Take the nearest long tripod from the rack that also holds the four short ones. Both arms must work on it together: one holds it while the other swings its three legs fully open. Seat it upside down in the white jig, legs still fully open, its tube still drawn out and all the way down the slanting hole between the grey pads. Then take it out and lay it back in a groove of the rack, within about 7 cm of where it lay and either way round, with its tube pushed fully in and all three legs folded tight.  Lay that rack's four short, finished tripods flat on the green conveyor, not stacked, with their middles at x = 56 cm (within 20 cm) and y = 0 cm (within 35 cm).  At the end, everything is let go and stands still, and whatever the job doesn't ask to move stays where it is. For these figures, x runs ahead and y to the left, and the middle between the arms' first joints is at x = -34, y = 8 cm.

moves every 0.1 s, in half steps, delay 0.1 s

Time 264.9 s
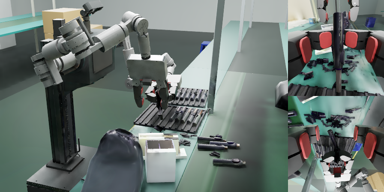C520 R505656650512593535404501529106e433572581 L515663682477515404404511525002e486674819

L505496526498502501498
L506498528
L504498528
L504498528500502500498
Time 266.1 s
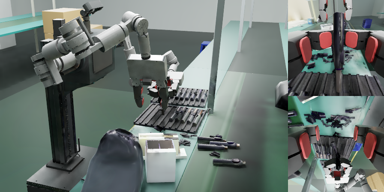C520 R505656650512593535404501529106e433572581 L518662698474514405404509528002e489672828

L504500528500502500498
L504500528
L502500518
L504500518
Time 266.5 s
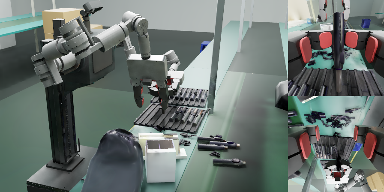C520 R505656650512593535404501529106e433572581 L519663703473514405405509529002e489671831

L505502524501502502498
L504502528
L504502528
L504502528500502500498
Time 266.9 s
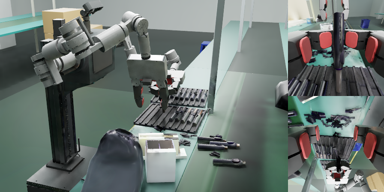C520 R505656650512593535404501529106e433572581 L520663708472514405405508529002e490670833

L506502528
L505502526
L503502526498502501498
L503504526
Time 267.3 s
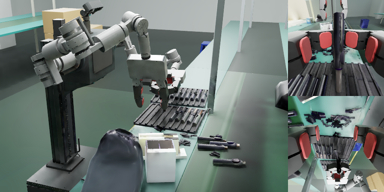C520 R505656650512593535404501529106e433572581 L521663714471514405405509530002e491669836

L506504528500502500498
L505504526
L505504524501502502498
L502504523
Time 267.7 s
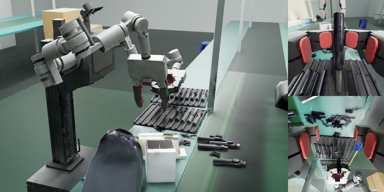C520 R505656650512593535404501529106e433572581 L522664720470513406405508532002e492667839

L502502516
L503502514500502500498
L503504514
L503504514
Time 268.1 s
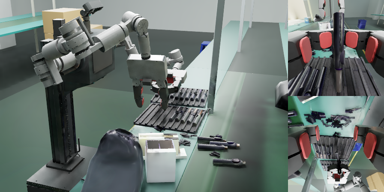C520 R505656650512593535404501529106e433572581 L523665723468513406406507533002e493666840

L503502514498502501498
L503502514
L502502510
L502502510
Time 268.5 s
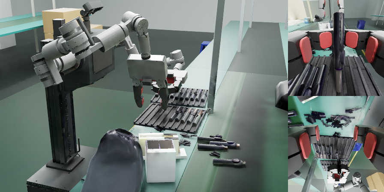C520 R505656650512593535404501529106e433572581 L523666726467513406406507533002e494665841

L502502510
L501502508500502500498
L500502506
L500502506
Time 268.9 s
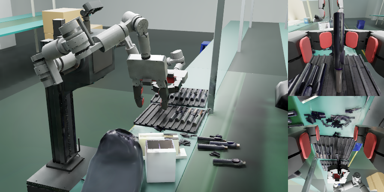C520 R505656650512593535404501529106e433572581 L524666728467513406406507534002e494665842

L500502506
L500502504
L501502504501502502498
L501500504
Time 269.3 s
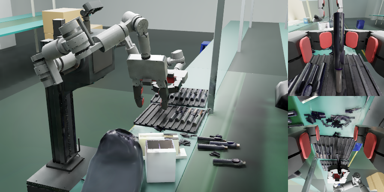C520 R505656650512593535404501529106e433572581 L524667729466513407406507535002e495664842

L501500504
L500502504
L500502506
L500502506
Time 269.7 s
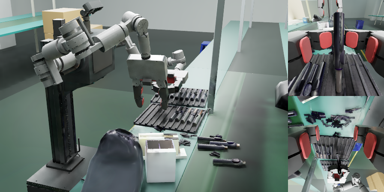C520 R505656650512593535404501529106e433572581 L524667729466513407407506535002e495664842

L501500504
L501500504
L500502504500502500498
L500502504
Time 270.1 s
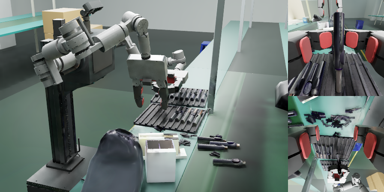C520 R505656650512593535404501529106e433572581 L524667731465513407407506535002e495663843

hold
hold
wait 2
L499510503
L498520505504500500498
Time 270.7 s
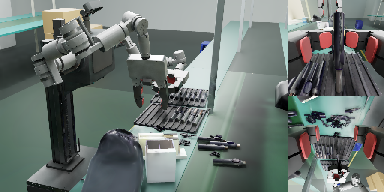C520 R505656650512593535404501529106e433572581 L524668731465513407407506536002e496663843

L500522506
L503520508
L503524509
L503526509
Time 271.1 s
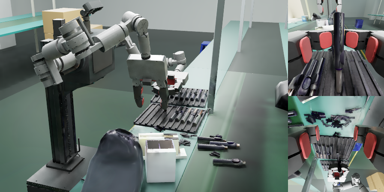C520 R505656650512593535404501529106e433572581 L524671732465514407407505536002e496663843

L502516506
L503516508
L503524509
L502518506
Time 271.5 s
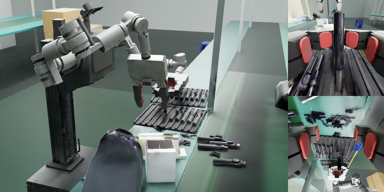C520 R505656650512593535404501529106e433572581 L525675734465513407407505536002e496663843

L502516506
L503520508
L503520508
L502518506
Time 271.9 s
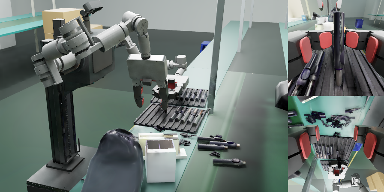C520 R505656650512593535404501529106e433572581 L525678735465513407407505536002e496663843

L502518506
L502516506
L502514506
L502512506
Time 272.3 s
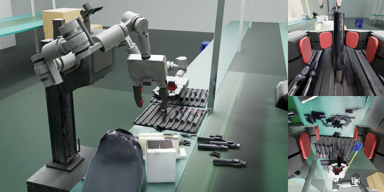C520 R505656650512593535404501529106e433572581 L526682736465513407407505536002e497662843

L501512504
L501512504
L500512504
L501510504
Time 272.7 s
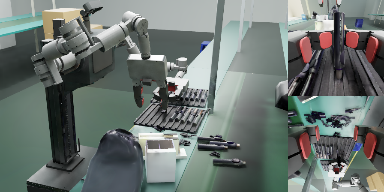C520 R505656650512593535404501529106e433572581 L526683737465513407407505536002e497662843

L501510504
L501510504
L501508502
L501506502
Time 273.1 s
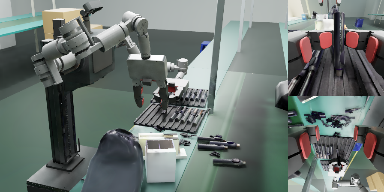C520 R505656650512593535404501529106e433572581 L526685738465513407407505536002e498662843

L501506504
L501506502
L501506502
L501506502
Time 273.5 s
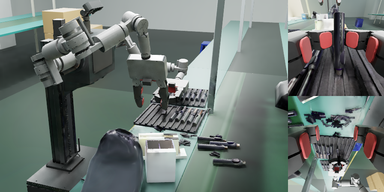C520 R505656650512593535404501529106e433572581 L526686738465513407407505536002e498662843

L501506502
L501504502
hold
hold
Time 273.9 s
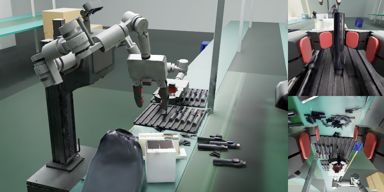C520 R505656650512593535404501529106e433572581 L526687738465513407407506536002e498661843

L497498499
L499492496
L499494498
hold
hold
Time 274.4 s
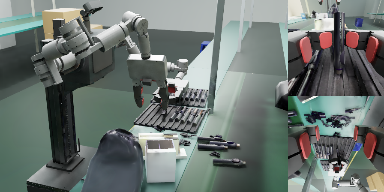C520 R505656650512593535404501529106e433572581 L526687738465514408407506536002e498662843

hold
L500502500
L501506502
L501506502
L501506502
L501506502
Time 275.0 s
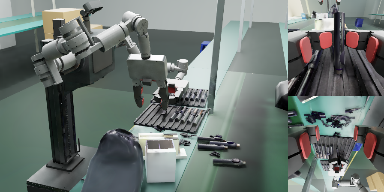C520 R505656650512593535404501529106e433572581 L526687738465514407407505536002e498662843

L501506502
L501506502
L501506502
L501504502
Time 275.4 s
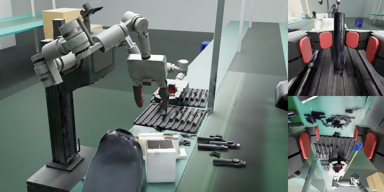C520 R505656650512593535404501529106e433572581 L526688738465513407407505536002e498661843

hold
L499494498
L498486494
L499490496
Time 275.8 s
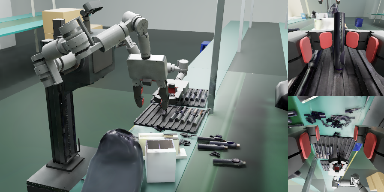C520 R505656650512593535404501529106e433572581 L526688738465514408407506536002e498661843

hold
hold
hold
L496500495507506495498
L492500490514512493498
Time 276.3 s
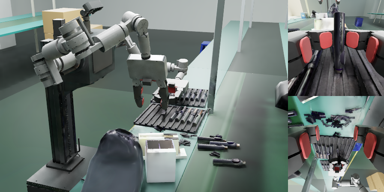C520 R505656650512593535404501529106e433572581 L526687738464515408407505537002e499661843

L491500488516514492498
L491500488517514494498
L490504491518514491498
L489508493517514489498
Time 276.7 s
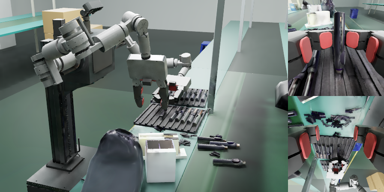C520 R505656650512593535404501529106e433572581 L524687736457528414412505546002e505657840

L490510495516514490498
L490510495516514492498
L492514490523506487498
L493518486529500481498
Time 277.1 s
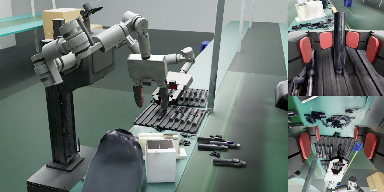C520 R505656650512593535404501529106e433572581 L522690735452542423417505555002e510652837

L494522485531496480498
L498522488529496481498
L499514492519498487498
L502514493517496489498
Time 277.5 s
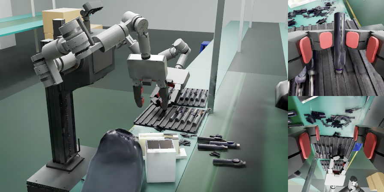C520 R505656650512593535404501529106e433572581 L520693732459563433416504555002e511652837

L502518493519494489498
L502516493519496489498
L502516495519496489498
L504514494517496489498
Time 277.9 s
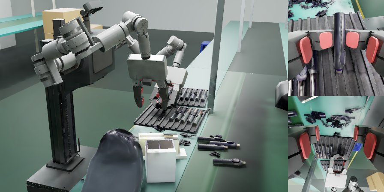C520 R505656650512593535404501529106e433572581 L520697730467574441415503552002e514650834

L505512496516496490498
L503510497514496493498
L501508497509498495498
L501508497509498495498
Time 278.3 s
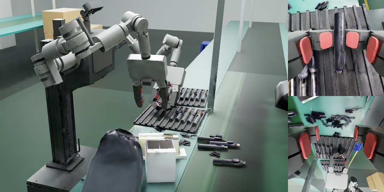C520 R505656650512593535404501529106e433572581 L521699729473582449414503550002e516648830

L502508499511498494498
L503506497511498494498
L504506499509498495498
L504506499509498495498
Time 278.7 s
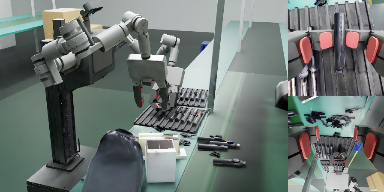C520 R505656650512593535404501529106e433572581 L521701729476586454413503549002e518646826

L502506499508498497498
L502504499508498497498
L502504499507498495498
Le507490502
